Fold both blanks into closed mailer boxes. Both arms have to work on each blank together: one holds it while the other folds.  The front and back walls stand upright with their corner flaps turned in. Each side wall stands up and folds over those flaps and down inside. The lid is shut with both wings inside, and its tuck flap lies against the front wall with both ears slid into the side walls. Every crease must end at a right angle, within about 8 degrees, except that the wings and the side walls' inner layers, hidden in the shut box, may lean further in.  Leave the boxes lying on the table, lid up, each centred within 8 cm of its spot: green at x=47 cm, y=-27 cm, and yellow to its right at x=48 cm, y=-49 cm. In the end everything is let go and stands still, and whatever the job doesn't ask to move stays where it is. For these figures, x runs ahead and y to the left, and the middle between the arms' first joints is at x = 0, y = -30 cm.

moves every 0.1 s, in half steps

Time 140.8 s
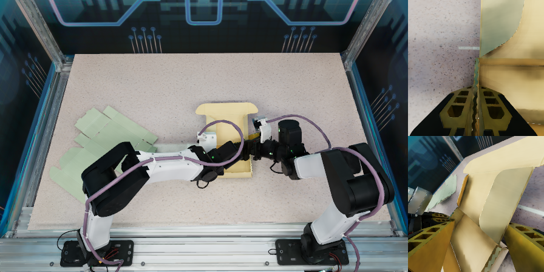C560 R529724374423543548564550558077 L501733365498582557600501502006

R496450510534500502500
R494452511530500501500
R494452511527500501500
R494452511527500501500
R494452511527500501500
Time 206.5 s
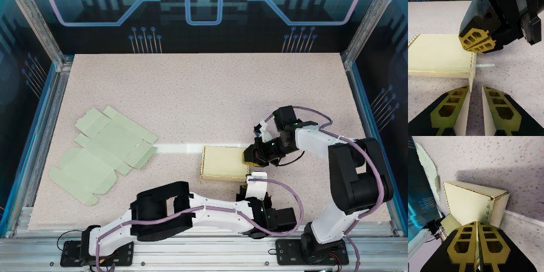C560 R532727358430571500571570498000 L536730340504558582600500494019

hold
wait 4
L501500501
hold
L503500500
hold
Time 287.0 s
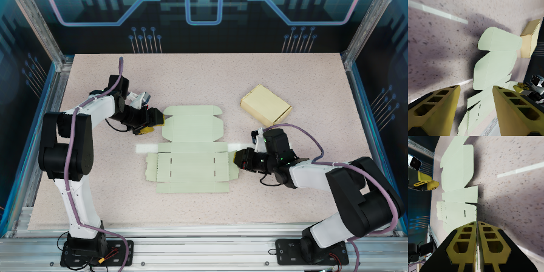C560 R526730363435563542573568510001 L462729394563576514577436500053

L535528512513508501500
L545518508511508503495
L552512507510506501495
R499510504486500500500 L537522508493502501494
R499518507472500500500 L516534510475500503494
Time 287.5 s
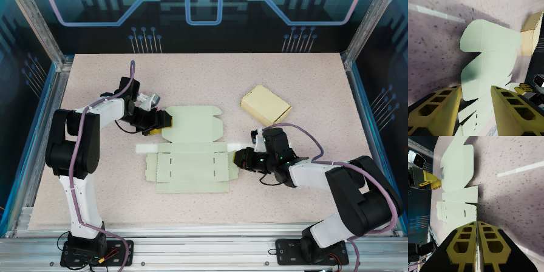C560 R526731363435565540573568508001 L469732394564576511577436497046

R500518506475500500510 L504528513477500503494
R503512497483502503510 L503510503484500502495
R501508487489500503508 L503498491493500501500
R504508490490502502500 L501496493
R506508491493504501500 L503496497
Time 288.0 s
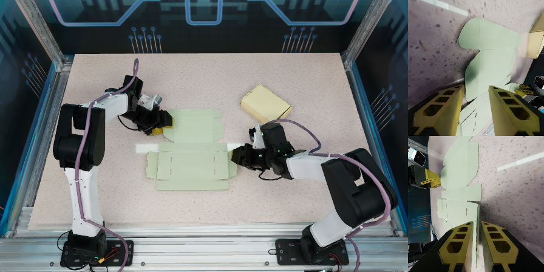C560 R525732364434567535572569504010 L469735395563577505577436502040

R506506494494504500500 L503496500
R506506497494504500500 L503494500
R514488494492504500512 L503494503
R521472493489502500512 L503496503
R530442490484494499509 L501496504
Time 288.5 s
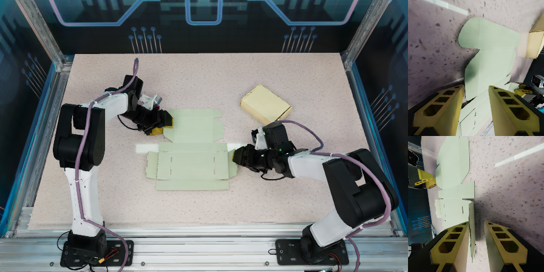C560 R528732363436570531573568497023 L469735395563577505577436503040

R532412490486486497500
R521424487491482497500
R487444465489480492494
R457464444480478486495
R460472452483482486494
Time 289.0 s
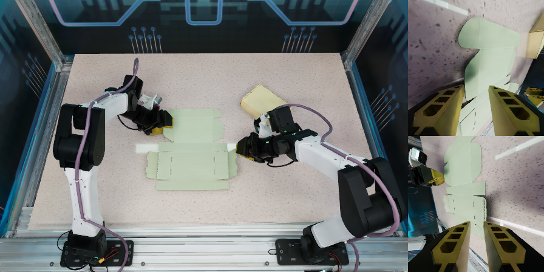C560 R529721363435573522574567496020 L469735395563577505577436503040

R449484469490488487494
R446512478491496486494
R432530481491498483495
R443528489494500486495
R446530506501506490495
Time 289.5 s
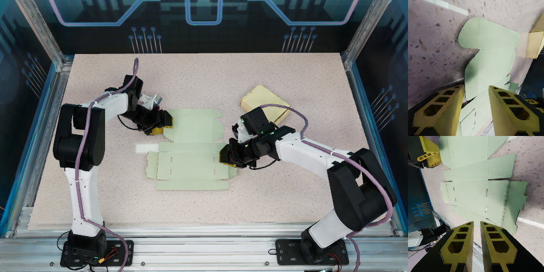C560 R515721356438578509578563499009 L469735395563577505577436503040

R444532518507508496495
R430538526510508498495
R438526523511504500500
R444520529514506503500
R451514533516506504500
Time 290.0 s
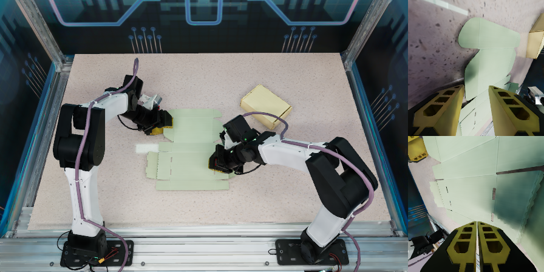C560 R506730355441580507580560496000 L469735395563577505577436503040

R451518530516506504507
R458516526514504503500
R465514524514504503500
R469510526514504503500
R473510524514504503500
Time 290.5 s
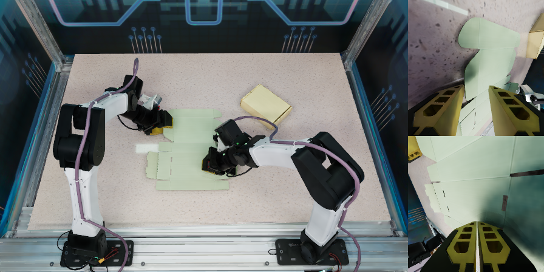C560 R501736356441580508580560496000 L469735395563577505577436503040

R476506521513504501500
R480506520513502501500
R485508519513502501500
R486508517513502501500
R489512514511502500500
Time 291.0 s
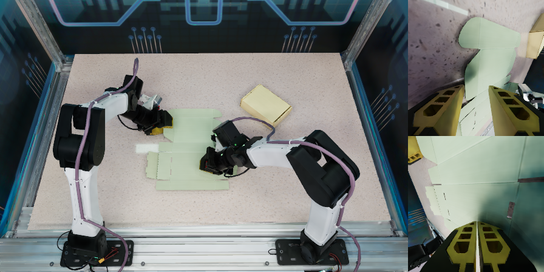C560 R500737357440579510579561496000 L469735395563577505577437503040

R492516511510502498500
R494516509508502497500
R494516506506502497500
R497516503506502497500
R497516503504502496500
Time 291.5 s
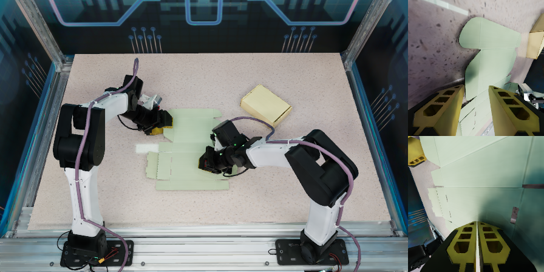C560 R499737358438578512578562497000 L469735395563577505577437503040

R499516501506502494500
R499516501506502494500
R500514500504502496500
R504514499
R508514497
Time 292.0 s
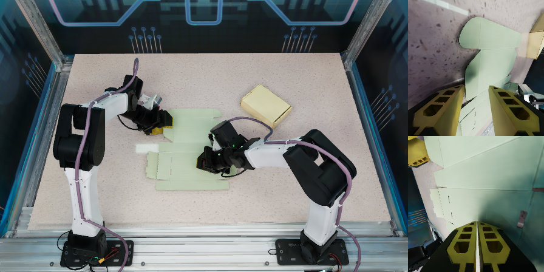C560 R497737359438577514578563499000 L469735395563577505577437503040

R510514496
R511514494497502494500
R511514494497500494500
R511514494497500494500
R511514494497500494500 L504498504500502500495
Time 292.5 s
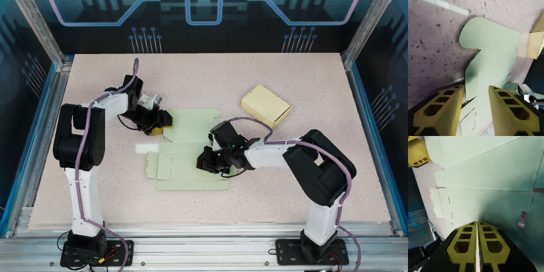C560 R497737359438577514577563499000 L469735395563577505577437503039

R511514494497500494500 L509498508500504500495
R511514494497500494500 L511500511501504499494
R511514494497500494500 L511510506500504500494
R511514494497500494500 L511526494494504500494
R510514496497500494500 L514532491494504500494
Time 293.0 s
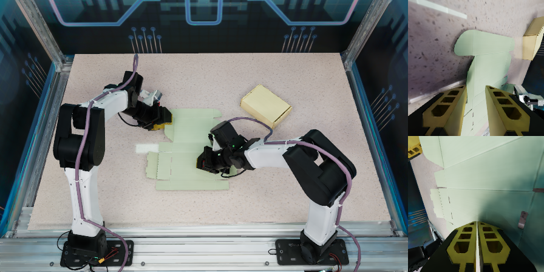C560 R497737359437577514577563499000 L470732398564577507577436501028

R511514494497500494500 L514534491494502500494
R511514494497500494500 L511536491493502501494
R511514494497500494500 L508536491493502501494
R511514494497500494500 L507536493493502501494
R511514494497500494500 L506536491493502501494
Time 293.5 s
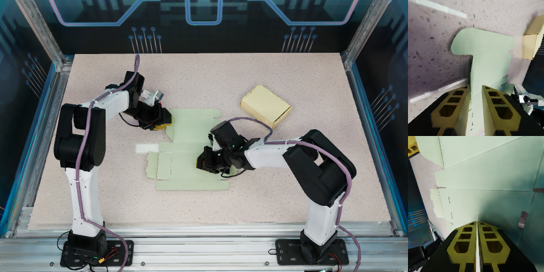C560 R497737359437577514577563499000 L471732398564577507577436500018

R511514494497500494500 L506534491493502501494
R511514494497500494500 L506536491493502501494
R511514494497500494500 L506530494494502500495
R511514494497500494500 L503518497497502500495
R511514494497500494500 L501506501501500499495
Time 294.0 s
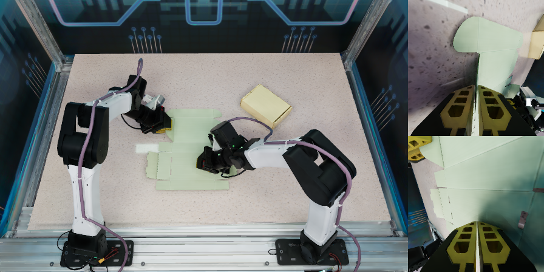C560 R497737359437577514577563499000 L472737396563577503577436502004

R511514494497500494500 L501498504503500500495
R511514494497500494500
R511514494497500494500 L497502503
R511514494497500494500 L497500503
R511514494497500494500
R511514494497500494500 L496488501501500501507
R511514494497500494500 L494476500
R511514494497500494500 L494462492
R511514494497500494500 L494448486
R511514494497500494500 L496440476
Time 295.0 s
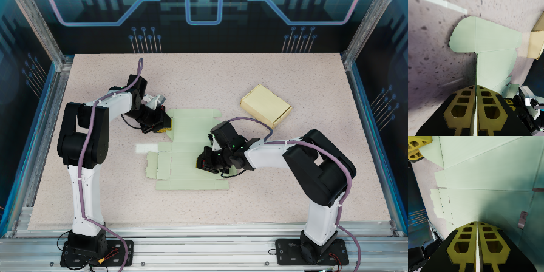C560 R497737359437577514577563499000 L472736396563578504578437502001

R511514494497500494500 L495434468
R513514493496500493500 L497438460
R513514493496500493500 L495450459
R513514493496500493500 L498462459496500496500
R513514493496500493500 L498470462493500496500
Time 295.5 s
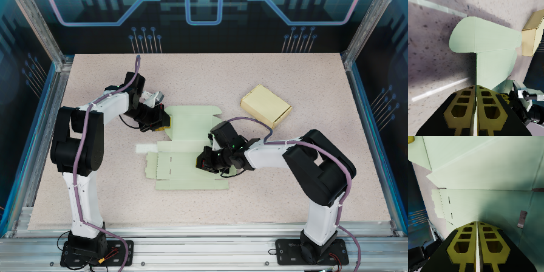C560 R497737359437576515577564500000 L471730394562578507578437499001

R513514493496500493500 L500474460491500497500
R513514493496500493500 L500478458491500497500
R513514493496500493500 L498480459491500497500
R513514493496500493500 L500482460491500497500
R513514493496500493500 L501484465491500497500
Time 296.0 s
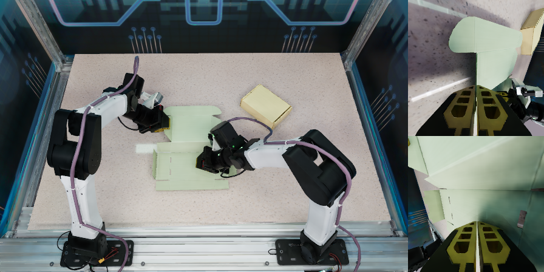C560 R497737359437576515577564500000 L471728392562578508578437499001

R513514493496500493500 L501486465491502497500
R511512494496500493500 L501486467489502497500
R511512494497500494500 L501486467489502497500
R511512494497500494500 L501486467489502497500
R511512494497500494500 L501486467489500497500
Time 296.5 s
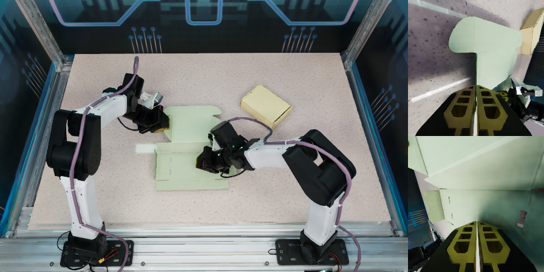C560 R497737359437576515577564500000 L471728392562578509578437499001

R510512493497500494500 L501488467489500497500
R510512493497500494500 L503490472489500497500
R510512493497500494500 L501494482491502497500
R511512494497500494500 L501496490
R511512494497500494500 L501498496
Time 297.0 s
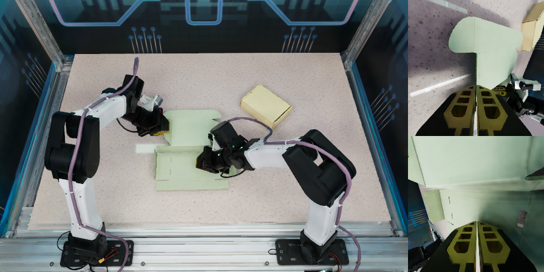C560 R497737359437576515577564500000 L471727388562578504578437502001

R511512494497500494500
R510512493497500494500 L500496506
R510512493497500494500 L500498506
R510512493497500494500 L501498507
R511512494497500494500 L503498506
R511512494497500494500 L503498506
R511512494497500494500 L503498506
R510512493497500494500 L503498506
R510512493497500494500 L504498504
R511512494497500494500 L503498503
R511512494497500494500 L503498503
R511512494497500494500 L503498500
R510512493497500494500 L503498497
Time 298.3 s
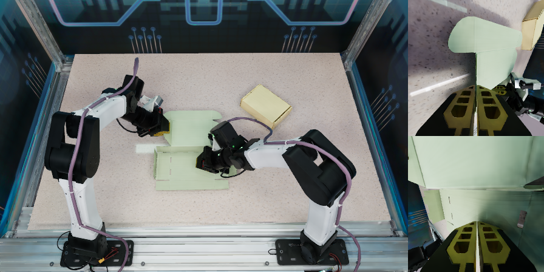C560 R497737359437576515577564500000 L471727387563578504578437502001

R510512493497500494500 L501498499501500499514
R510512493497500494500 L500498497501500499508
R511512494497500494500
R511512494497500494500 L494504500
R511512494497500494500 L494504500
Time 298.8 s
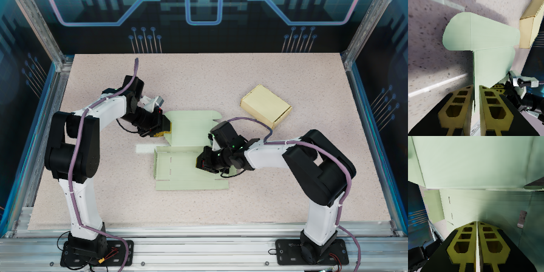C560 R497737359437576515577564500000 L472727386565576502576435501009

R510512493497500494500 L496502501
R510512493497500494500 L496500504
R510512493497500494500 L502492510504494507509
R511512494497500494500 L504488513506492511509
R511512494497500494500 L511484511509490525517
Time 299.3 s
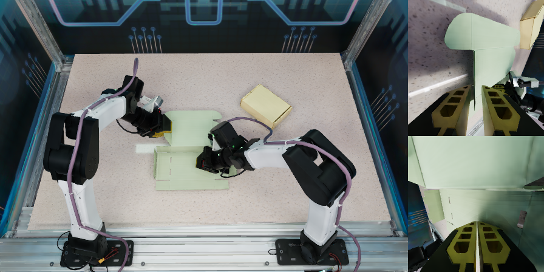C560 R497737359437576515577564500000 L472726386563578504578437502020

R511512494497500494500 L520484511510490538513
R510512493497500494500 L523484511513490541513
R510512493497500494500 L516484518513488538507
R511512494497500494500 L502486518509486531500
R511512494497500494500 L497488520506488531500
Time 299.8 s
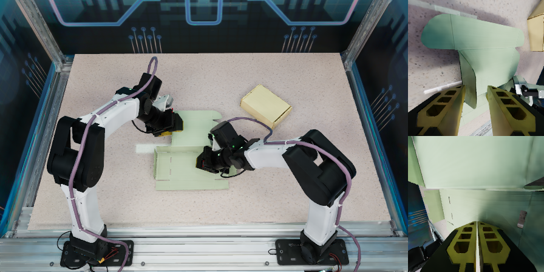C560 R497737359437576515577564500000 L477724386548587511588452499036

R511512494497500494500 L497490517503490531500
R510512493497500494500 L500494514500492534500
R510512493497500494500 L500502508499494535500
R511512494497500494500 L496516504495494534500
R511512494497500494500 L493528501492492531500
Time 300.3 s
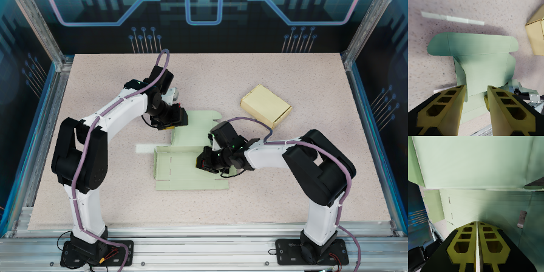C560 R497737359437576515577564500000 L480718389536592516593464497036

R511512494497500494500 L489534500489492526500
R510512493497500494500 L486532500492492520500
R510512493497500494500 L487526502493494516500
R510512493497500494500 L490524504493494513500
R511512494497500494500 L492524503493496513500
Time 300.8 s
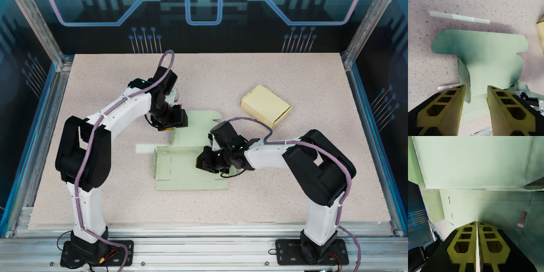C560 R497737359437576515577564500000 L479721389530594514595470500036

R511512494497500494500 L494520503496496510500
R511512494497500494500 L496514499497498506500
R511512494497500494500 L499504499
R510512493497500494500
R510512493497500494500
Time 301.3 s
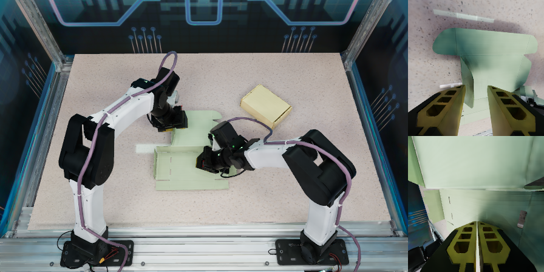C560 R497737359437576515577564500000 L478723389526596513596473501036

R510512493497500494500
R511512494497500494500
R511512494497500494500
R511512494497500494500 L490468493
R510512493497500494500 L477438486
R510512493497500494500 L470434473504514507500
R510512493497500494500 L467436462513528513500
R511512494497500494500 L461442454519542518506
R511512494497500494500 L458452448521548521506
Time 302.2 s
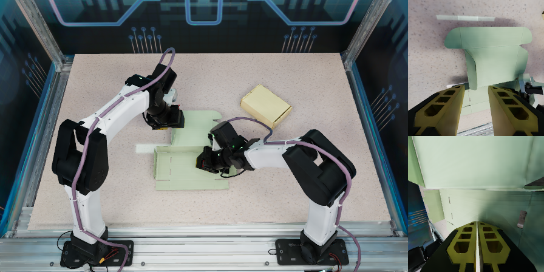C560 R497737359437576515577564500000 L475716386523596514597477493038

R511512494497500494500 L460470441519552524506
R510512493497500494500 L467482440517554525500
R510512493497500494500 L478488439519554527505
R511512494497500494500 L489492439519554527500
R511512494497500494500 L497494441521554527500
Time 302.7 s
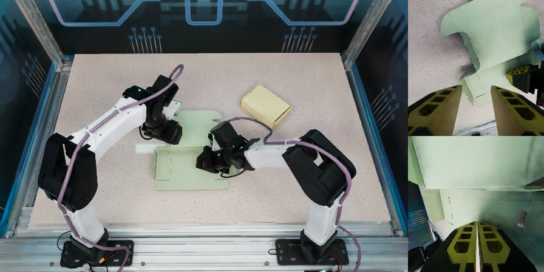C560 R497737359437576515577564500000 L472713373513598517591495460047

R511512494497500494500 L498496445523552525500
R510512493497500494500 L497496449523550525506
R510512493497500494500 L500494458526550522506
R510512493497500494500 L504494462527550521506
R511512494497500494500 L504494462528550520500
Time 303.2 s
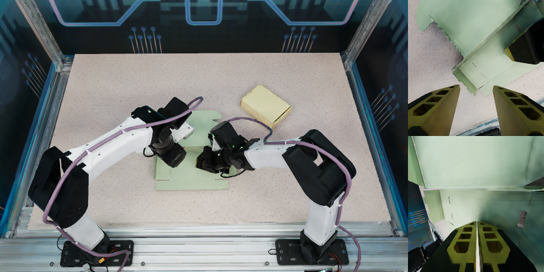C560 R497737359437576515577564500000 L474715362503598521575511435054

R511512494497500494500 L505494463528550520500
R511512494497500494500 L504494465528550520500
R510512493497500494500 L505494466527550518506
R510512493497500494500 L505494466527548518506
R511512494497500494500 L507502470527548518506
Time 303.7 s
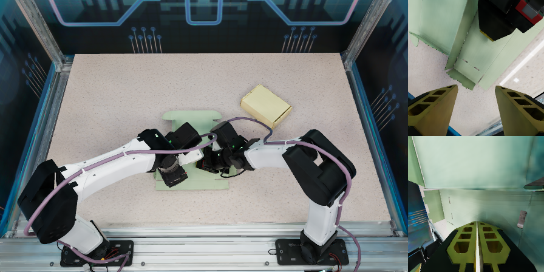C560 R497737359437576515577564500000 L477716350498595531545529416062

R511512494497500494500 L508508472527548518500
R511512494497500494500 L510516476527548518505
R510512493497500494500 L513520479527548518500
R510512493497500494500 L514518483527546518505
R510512493497500494500 L514516486526542514500
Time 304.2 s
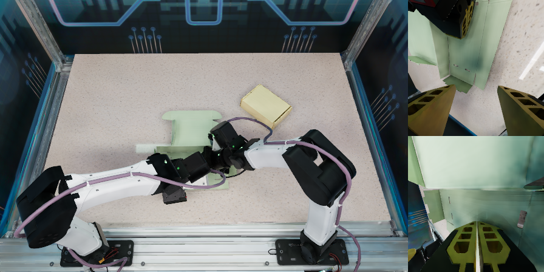C560 R497737359437576515577564500000 L480722342496591541512542410069

R511512494497500494500 L511508494524534510500
R511512494497500494500 L504510504520520503500
R511512494497500494500 L503510511517510500500
R510512493497500494500 L500512514514504497500
R510512493497500494500 L500512511513504496500
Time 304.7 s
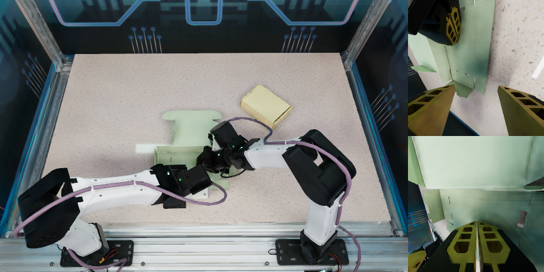C560 R497737359437576515577564500000 L481725341497588548501548412070

R511512494497500494500 L500518508511504497500
R511512494497500494500 L499520507510504498500
R511512494497500494500 L500518508510502498500
R510512493497500494500 L499514507510502498500
R510512493497500494500 L497510506508502500500
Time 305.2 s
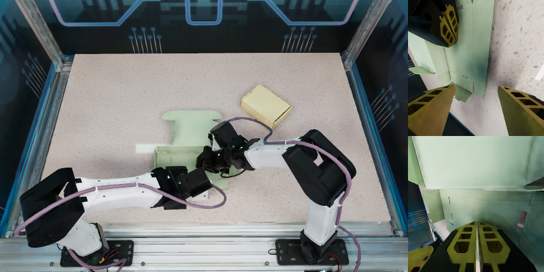C560 R497737359437576515577564500000 L481728341498587550501550413070

R511512494497500494500 L497506506507502499500
R511512494497500494500 L497504506507502499500
R511512494497500494500 L494506506
R510512493497500494500 L493506504
R510512493497500494500 L494502503
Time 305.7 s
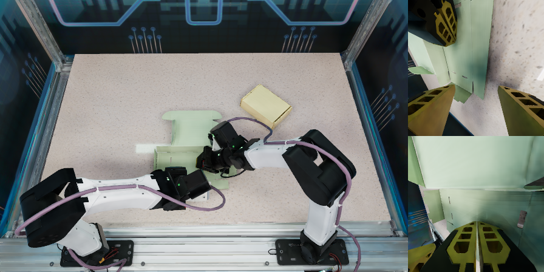C560 R497737359437576515577564500000 L481729341498586551500551414070

R510512493497500494500 L501496504
R511512494497500494500 L503494503
R511512494497500494500 L501496501
R511512494497500494500
R511512494497500494500 L500496500
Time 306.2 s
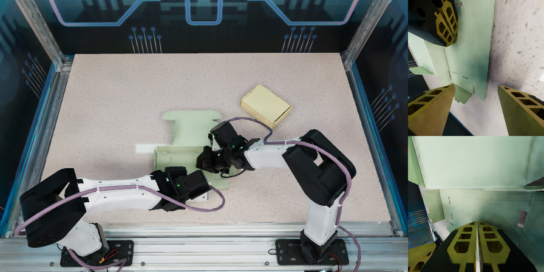C560 R497737359437576515577564500000 L481729342498585553500553415070

R510512493497500494500 L500494500
R510512493497500494500 L500496500
R510512493497500494500
R511512494497500494500
R511512494497500494500
R511512494497500494500 L493512504
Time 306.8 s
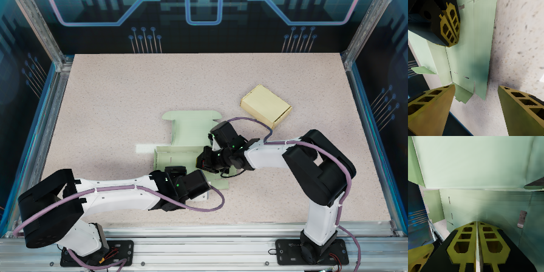C560 R497737359437576515577564500000 L481728342499585553501553415070

R511512494497500494500 L489520509
R510512493497500494500 L489522509
R510512493497500494500 L489516514
R510512493497500494500 L492512520
R511512494497500494500 L490512521
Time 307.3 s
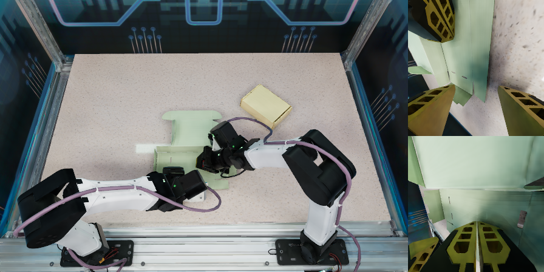C560 R497737359437576515577564500000 L479731343499584554499554416070

R511512494497500494500 L493510516
R511512494497500494500 L496508516
R510512493497500494500 L500506517
R511512494497500494500 L500506520
R511512494497500494500 L500508514
